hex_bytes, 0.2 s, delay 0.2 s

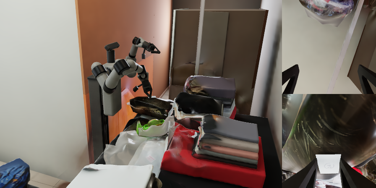R 70 677 1818, 31 95 3, -6 -1 100, 33. L 138 361 1978, 87 39 -30, 19 29 94, 89. Camera 832, 0 34 94, 100 0 0

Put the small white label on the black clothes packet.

803800820800800800AAC80080080080080080000F
